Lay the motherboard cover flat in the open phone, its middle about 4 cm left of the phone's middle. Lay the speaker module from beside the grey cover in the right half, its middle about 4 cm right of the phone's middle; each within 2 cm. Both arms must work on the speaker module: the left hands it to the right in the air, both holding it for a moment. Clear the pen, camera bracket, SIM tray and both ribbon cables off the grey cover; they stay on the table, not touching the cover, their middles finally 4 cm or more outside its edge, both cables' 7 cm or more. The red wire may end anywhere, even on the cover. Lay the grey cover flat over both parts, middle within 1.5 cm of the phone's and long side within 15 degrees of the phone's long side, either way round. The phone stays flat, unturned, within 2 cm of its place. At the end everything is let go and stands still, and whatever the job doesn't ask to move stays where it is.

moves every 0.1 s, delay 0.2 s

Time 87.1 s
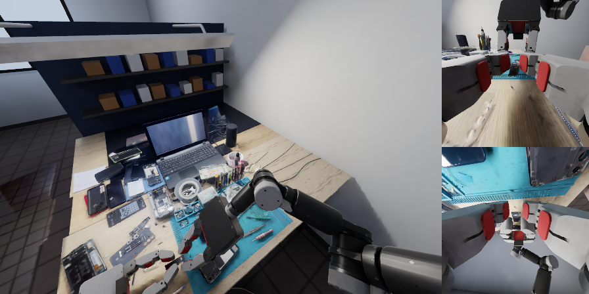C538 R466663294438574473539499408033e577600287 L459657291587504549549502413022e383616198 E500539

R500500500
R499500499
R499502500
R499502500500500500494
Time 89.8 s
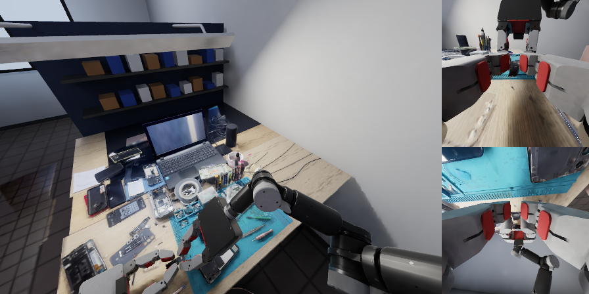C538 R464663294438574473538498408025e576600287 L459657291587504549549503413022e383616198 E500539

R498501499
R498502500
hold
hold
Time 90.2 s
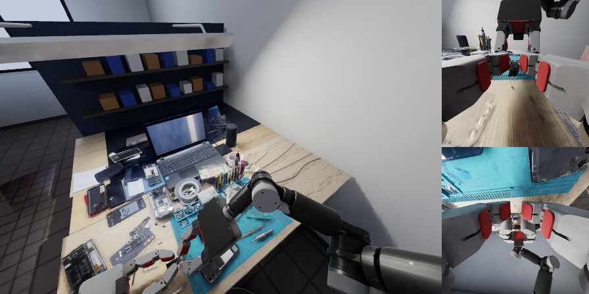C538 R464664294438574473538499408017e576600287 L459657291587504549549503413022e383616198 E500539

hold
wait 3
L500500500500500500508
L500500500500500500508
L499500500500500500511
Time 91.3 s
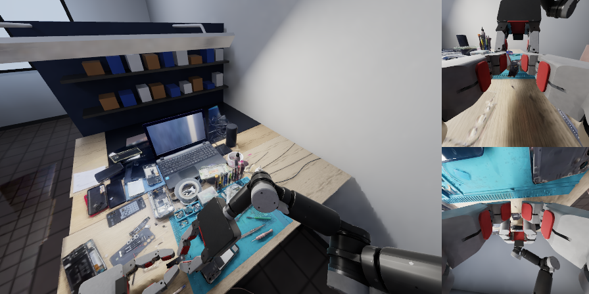C538 R464664294438574473539499408017e576599287 L459657291587504549549502413034e383615198 E500539

R525499508502496497500 L473499489
R533497511503495496500 L461502503498498504494
R540498513503494495500 L453504517496497507495
R543497516503493495500 L450505525496497508496
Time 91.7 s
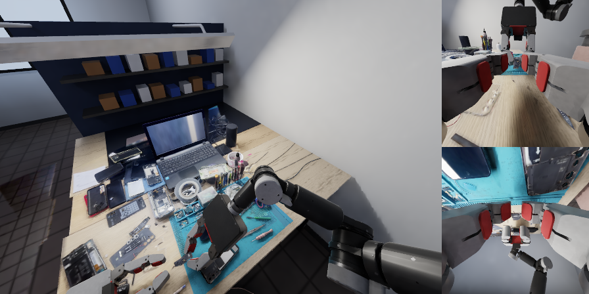C538 R472664296443577471543499410017e578597289 L449657288587505549549502413031e378614198 E500539

R548497517504493494500e513489509 L449506529496496508500e480496513
R547497515504493494500e512491508 L451505528496497508496e482496515
R543498514503493495500 L454504528496497508494
R536498512502495496500 L463503523497497507500
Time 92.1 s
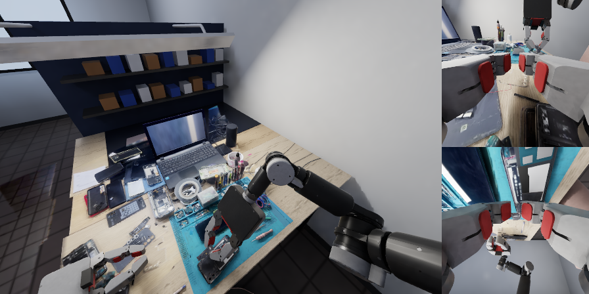C538 R491663302452583470553499415017e584592294 L428659298583517553553501415018e369610201 E500539

R529498510502496497500 L470502518498498505500
R520503507503495496500 L480502512499499503496
R513507505503495496500 L488501508499499502500
R509508502502494496500 L495500503
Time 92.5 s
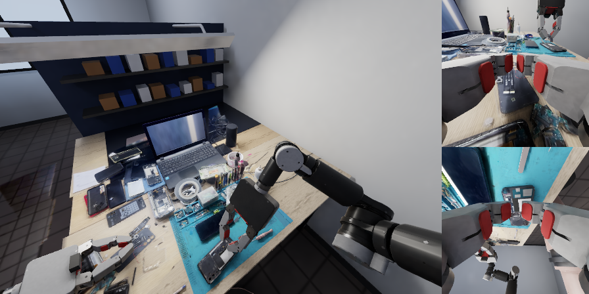C538 R505662307460586469560500420017e587588297 L413660306579527554556502417015e362608206 E500539

R507510502502494496500
R503508501502497498500
R501506501
R500502500
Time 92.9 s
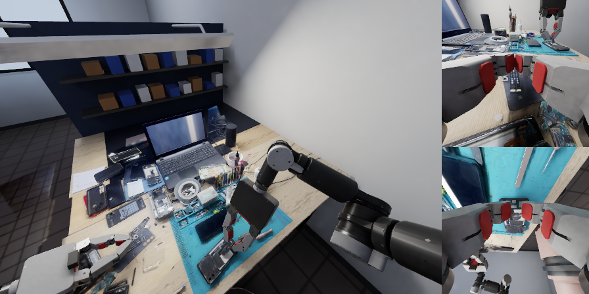C538 R509666308467589470566499425017e585585298 L411660308579528554556502417012e360607207 E500539

hold
R500499500500500500508
R500498500500500500508
R500496501500500500510
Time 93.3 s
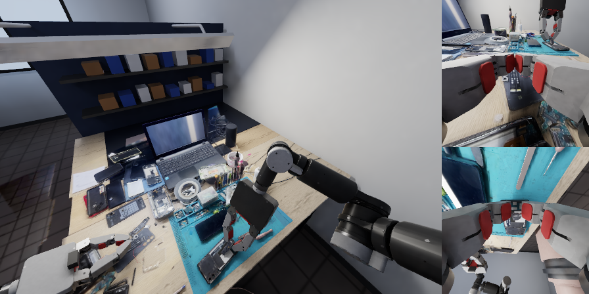C538 R509667308467590470566499425020e585586298 L411660308579528554556502417012e360607207 E500539

R500495501500500500509
R501494501500500500511
R502493501500500500509
R506486504500500500528
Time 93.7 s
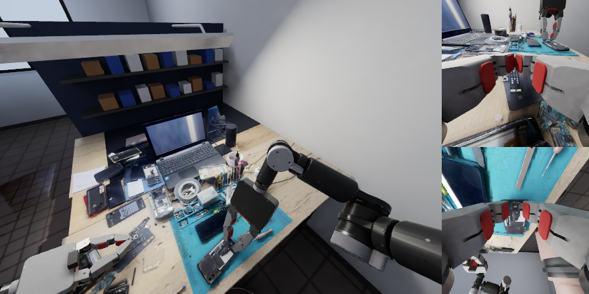C538 R510666309468590470566499425036e585585298 L411660308579528554556502417012e360607207 E500539

R509479506500500500525
R516476510501503499529
R524475513501505499521
R523479512501504500519
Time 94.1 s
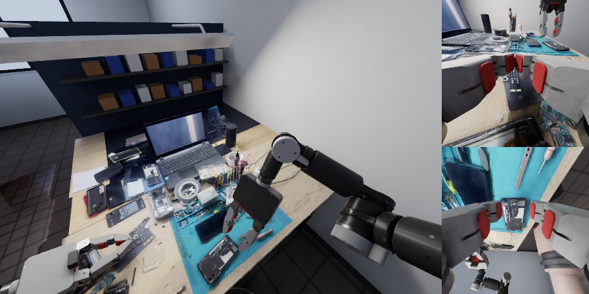C538 R513659310468590470565498424074e587582299 L411660308579529554556502417012e360607207 E500539

R518483510501503500513
R512489507501502499509
R508493505500501499505
R504496502
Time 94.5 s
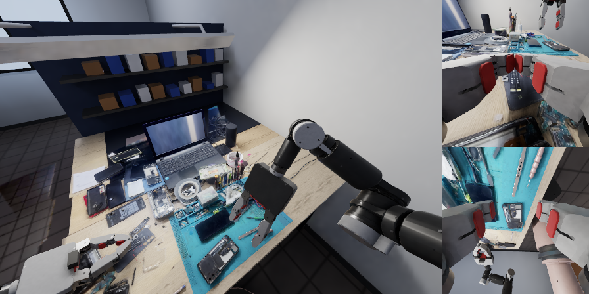C538 R521650315467590473561499421101e593579301 L411660308579529554556502417012e360607207 E500539

Re499504499
Re499505498
hold
hold
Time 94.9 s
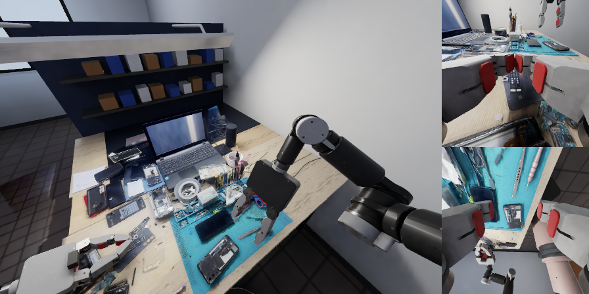C538 R523648316467591473560499420104e593577301 L411660308579529554556502417012e360608207 E500539

hold
L499504501
L499507501
L500510500501501500500
L500513500
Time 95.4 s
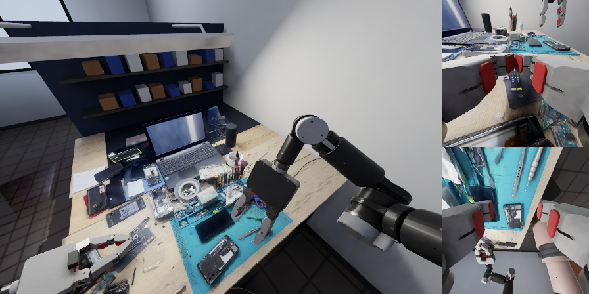C538 R523648316467591473560499420104e593578301 L410662308579529555557502418012e360608208 E500539

L500511501
L500507501
L500505500
L500504500
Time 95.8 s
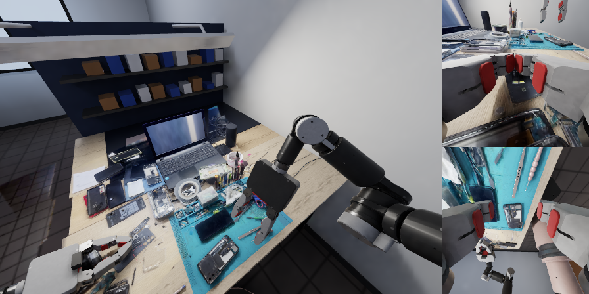C538 R523648316467591473560499420104e593578301 L410666308579529555556503417012e360609211 E500539

L500503500
hold
hold
hold
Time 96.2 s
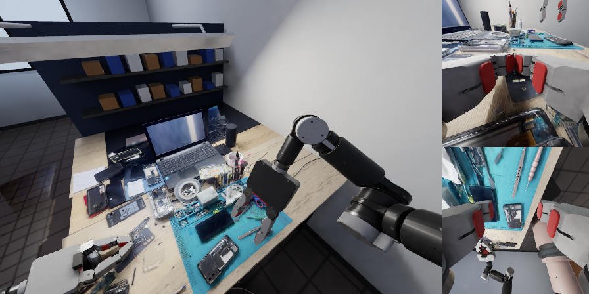C538 R523648316467591473560499420104e593578301 L410667308579528554556503417012e361610212 E500539

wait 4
L503500499499499500500
L506500498
L511501495
L516501494500498500500
L521501493
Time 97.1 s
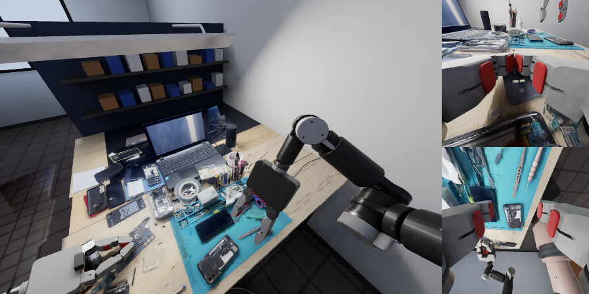C538 R523648316467591473560499420104e593578301 L412667308579528555556503417012e362610210 E500539

L524501491500498499500
L526501490500497500500
L528501490500497500500
L527502489500497500500
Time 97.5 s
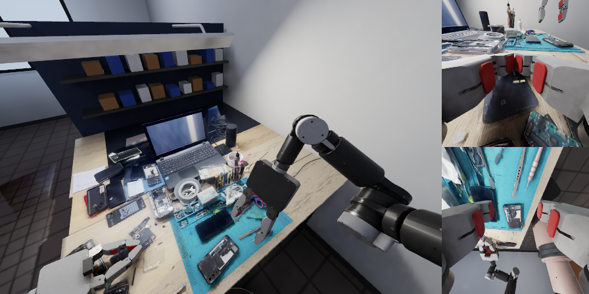C538 R523648316467591473560499420104e593578301 L421667305577528558559503420012e369611202 E500539

L526501490500497499500e529501481
L522500493500498499500e525501485
L519500495499498500500
L513500496
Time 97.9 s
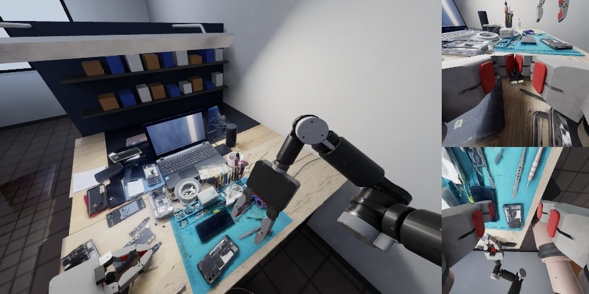C538 R523648316467591473560499420104e593578301 L433668302574528561563503422012e380611193 E500539

L508500496500499500500
L503495498
L501489500
L492487508500498500500
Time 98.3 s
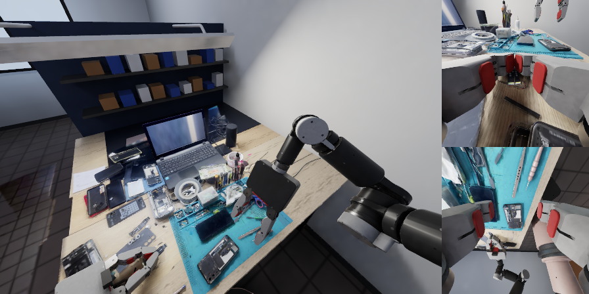C538 R523648316467591473560499420104e593578301 L438668300573528562564503423012e384610189 E500539

L483485517500497500500
L473490527500495500500
L465496535501493500500
L464497538501493500500
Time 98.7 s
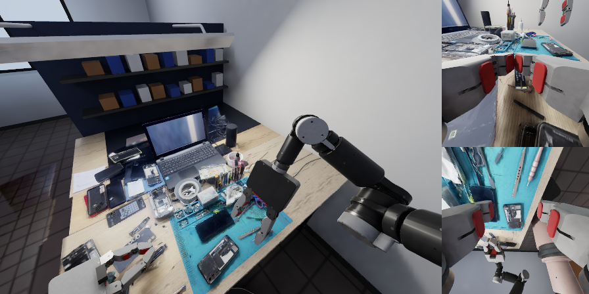C538 R523648316467591473560499420104e593578301 L433663304571529564567501426012e383609189 E500539

L463497538500493500500
L468496533500494501500e494509519
L472498529500495501500e497508517
L481497520501496500500
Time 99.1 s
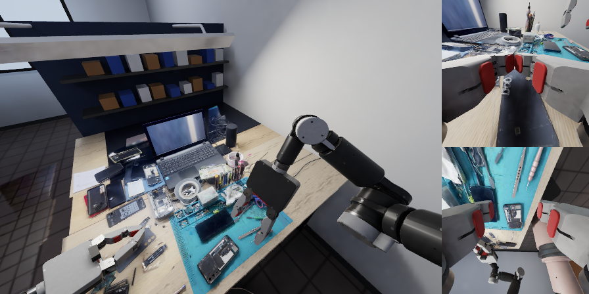C538 R523648316467591473560499420104e593578301 L417662320564529572574502433012e378612197 E500539

L490498511
L496500504
hold
hold
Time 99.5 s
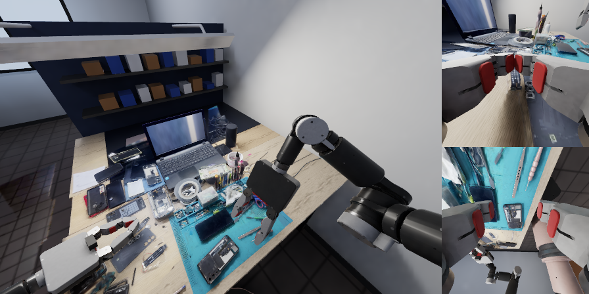C538 R523648316467591473560499420104e593578301 L410661327560529575578502437012e377615201 E500539

hold
L500503500
L500507501
L500511501
L500514500500499500500
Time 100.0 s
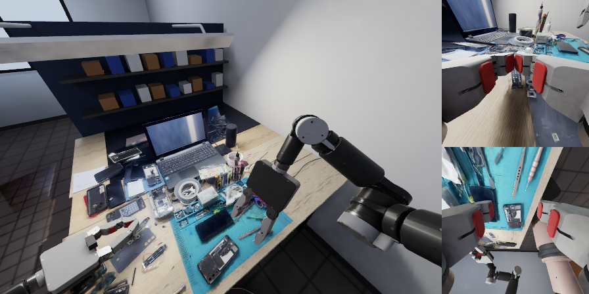C538 R523648316467591473560499420104e593578301 L409662327560529575578502437012e377615202 E500539

L500511500
L500508500
L500506500
L500504501
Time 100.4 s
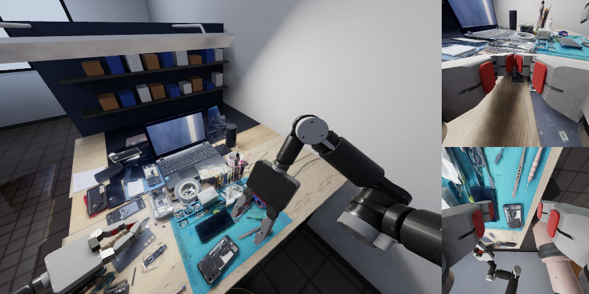C538 R523648316467591473560499420104e593578301 L409667327559529575578502438012e377616203 E500539

L500502501
hold
L498500500
L496501500500502500500
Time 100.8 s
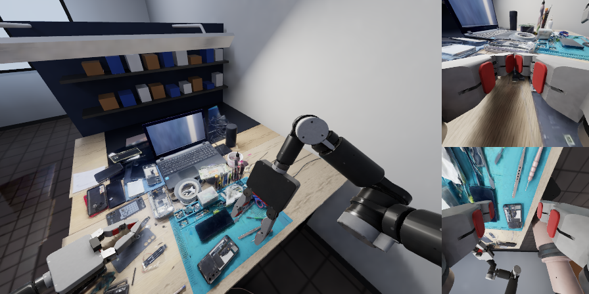C538 R523648316467591473560499420104e593578301 L409668328559528575578502438012e377616205 E500539

L490501501500504500500
L485500503500505501500
L480500504500506501500
L477500505500508500500
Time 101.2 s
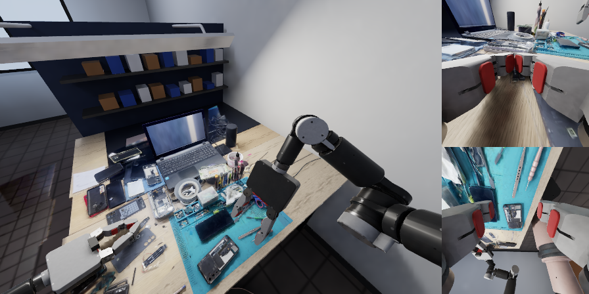C538 R523648316467591473560499420104e593578301 L408668328563528573575501434012e373616209 E500539

L478499505500507500500
L481498506501505501500
L488499504500504501500
L493499503
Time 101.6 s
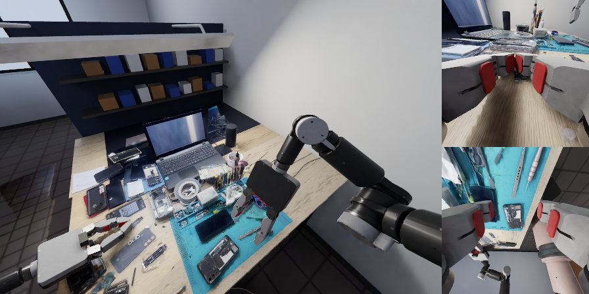C538 R523648316467591473560499420104e593578301 L398668329570528566568502427012e362613221 E500539

L497494501
L499489500
L507486489502500501500
L514483479504499503500
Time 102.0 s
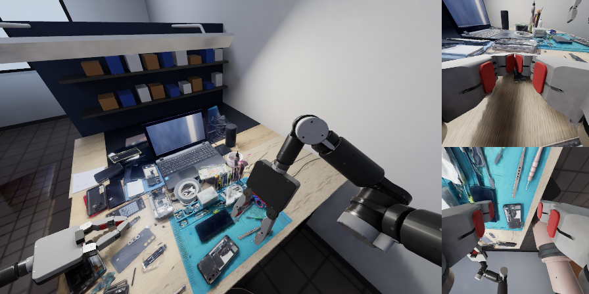C538 R523648316467591473560499420104e593578301 L396667329572529564566502425012e359611224 E500539

L518490472504497504500
L523494469504498504500e536507455
L516498476502498502500e528505471
L508498487502498501500
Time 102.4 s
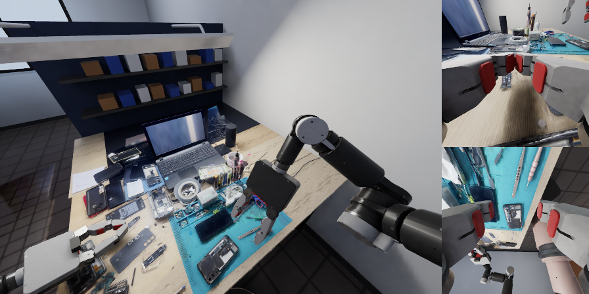C538 R523648316467591473560499420104e593578301 L402661321569529567567510427012e365612210 E500539

L504499493
hold
hold
hold
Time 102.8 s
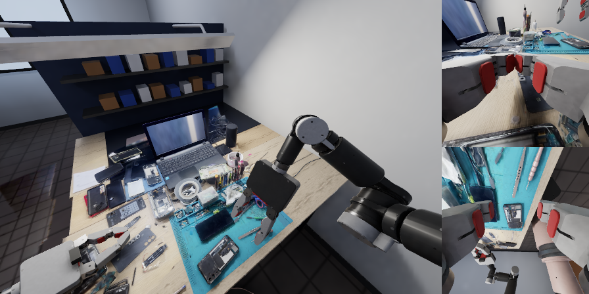C538 R523648316467591473560499420104e593578301 L406660316567528568568512428012e373613202 E500539

L501504500
L501508499
L502511499
L503514499
L502511500
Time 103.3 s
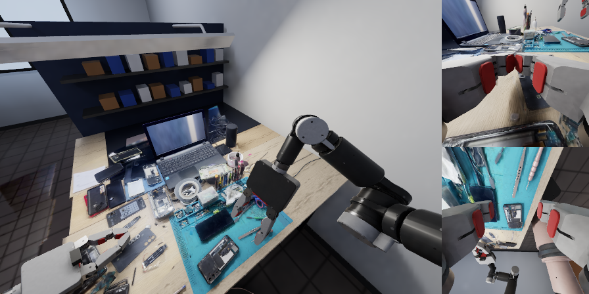C538 R523648316467591473560499420104e593578301 L406662315567529568568512428012e373613203 E500539

L500508500
L500505500
L500504500
L500503500
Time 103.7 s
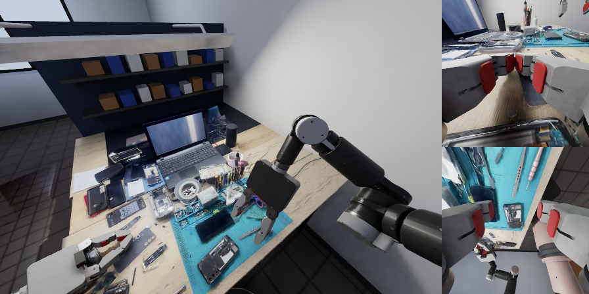C538 R523648316467591473560499420104e593578301 L406667315567528569569512428012e374614204 E500539

hold
L499501503
L498501506
L495501513
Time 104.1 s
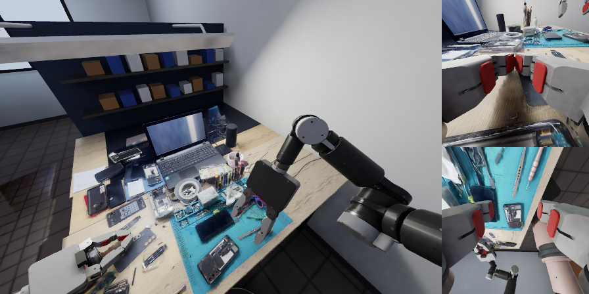C538 R523648316467591473560499420104e593578301 L407667316567528569568512428012e374615205 E500539

L493501519
L493501521
L493502521
L495501515
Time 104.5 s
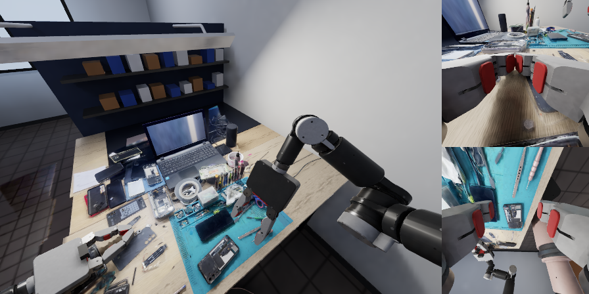C538 R523648316467591473560499420104e593578301 L405667322567527569569512428012e371616210 E500539

L497500509
L498496504
L499491501
L508486501
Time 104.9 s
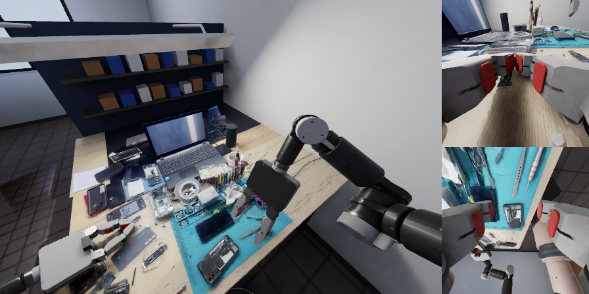C538 R523648316467591473560499420104e593578301 L403667327567528568568512428012e369616215 E500539

L516482502
L524488501
L529494502e520508492
L522497502e517507497
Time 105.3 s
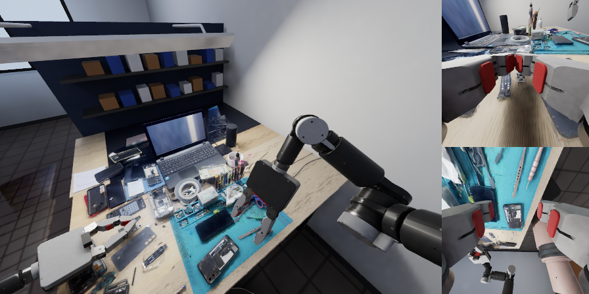C538 R523648316467591473560499420104e593578301 L407662328567528569568512428012e371616211 E500539

L514496502
L506498500
hold
hold
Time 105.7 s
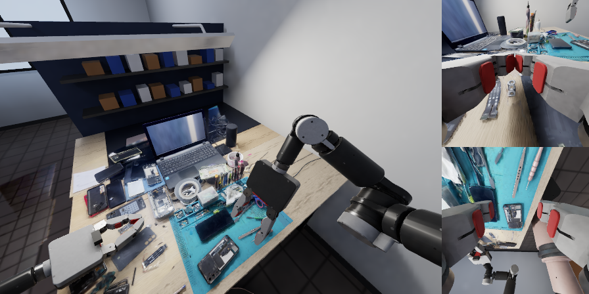C538 R523648316467591473560499420104e593578301 L415660329567528568568512428012e376618209 E500539

hold
L501504500
L503508499
L504511498
L504514498
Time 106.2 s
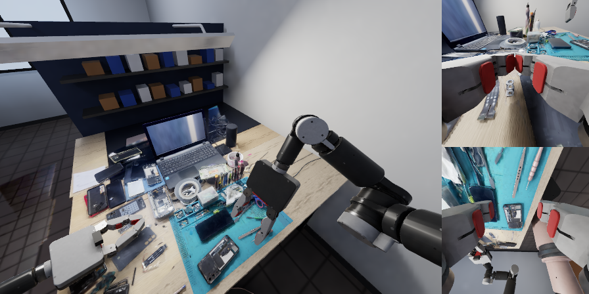C538 R523648316467591473560499420104e593578301 L416661328567529568568512428012e377618209 E500539

L502511500
L500507500
L499506500
L500504500
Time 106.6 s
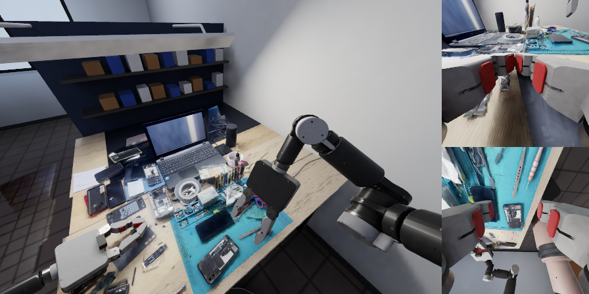C538 R523648316467591473560499420104e593578301 L417666328567529568568512428012e378619210 E500539

L500503500
hold
L499501503
L497501507
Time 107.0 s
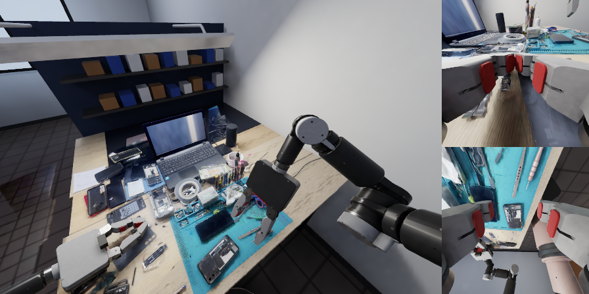C538 R523648316467591473560499420104e593578301 L417667328567528569568512428012e378619211 E500539

L494502513
L492501517
L494501514
L496501510
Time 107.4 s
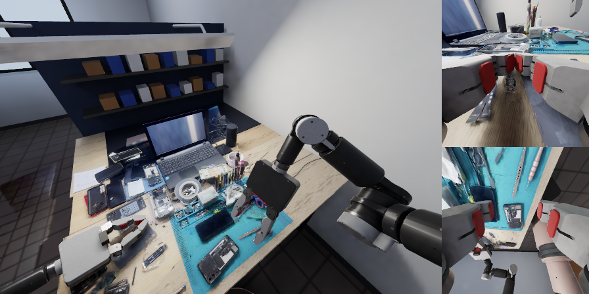C538 R523648316467591473560499420104e593578301 L416667332568528568568511428012e376619214 E500539

L498495505
L499489501
L498488487501499498522
L497487476502496496522
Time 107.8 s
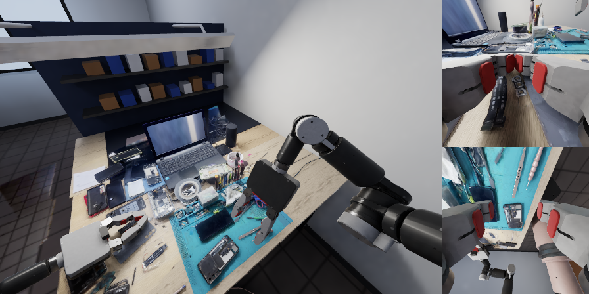C538 R523648316467591473560499420104e593578301 L414666335567528568568512428012e375619216 E500539

L495494461501493493540
L495501449501491491538
L495503453501491492540e532494468
L495503460501493493527e525495478
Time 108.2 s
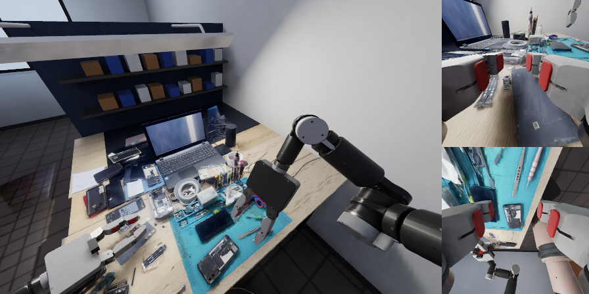C538 R523648316467591473560499420104e593578301 L412663322564521574574508433063e381618206 E500539

L496501474501495495518
L497501485500496498509
L499501493
hold
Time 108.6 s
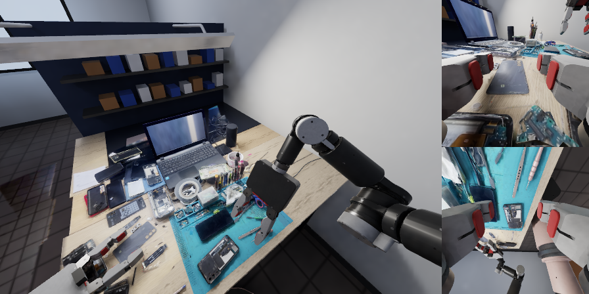C538 R523648316467591473560499420104e593578301 L411664308559515580580503441105e390616197 E500539

hold
L500499500
hold
hold
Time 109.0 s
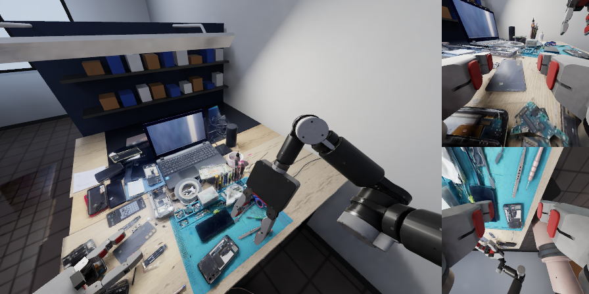C538 R523648316467591473560499420104e593578301 L411664307558515580581503442106e391615196 E500539

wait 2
L500501504500501499460
L500502508500501499460
L500504513500502500476
L500505517500502500479
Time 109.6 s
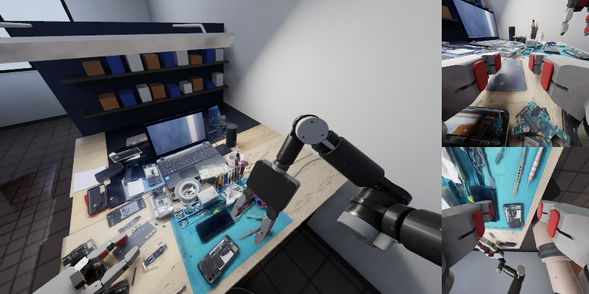C538 R523648316467591473560499420104e593578301 L411664307558514580581502441064e390616197 E500539

L500507511500501500516
L500509504
L500507501
L500504500
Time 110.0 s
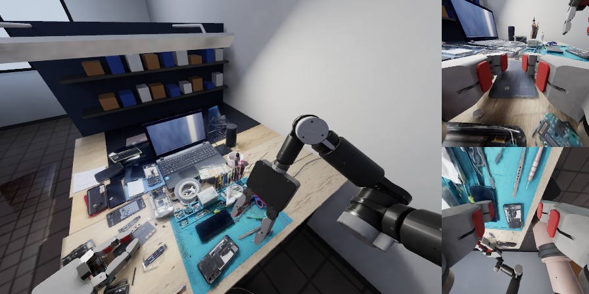C538 R523648316467591473560499420104e593578301 L411666313559514579580502440039e387618201 E500539

L500502500
hold
L499501499
L498501497
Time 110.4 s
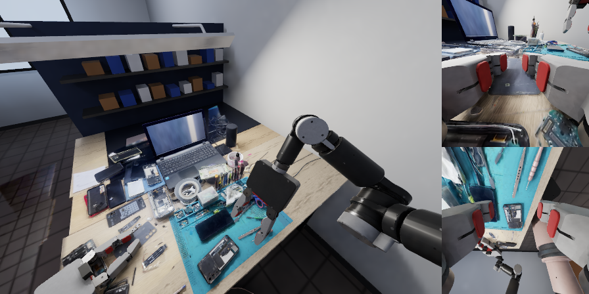C538 R523648316467591473560499420104e593578301 L411667313560513579580502439040e387618203 E500539

L497500494
L496500491
L497500493
L497500495
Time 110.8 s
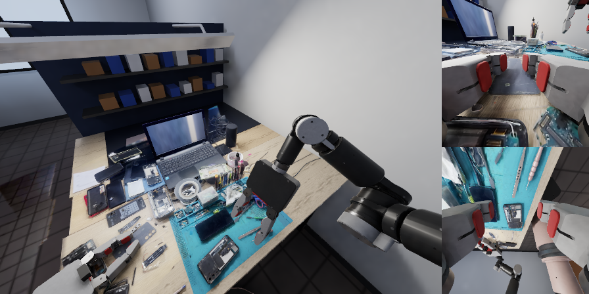C538 R523648316467591473560499420105e593578301 L410667311560513579579502439040e386618202 E500539

L498498498
L500496500
L500492499500500500540
L499489498500500500540
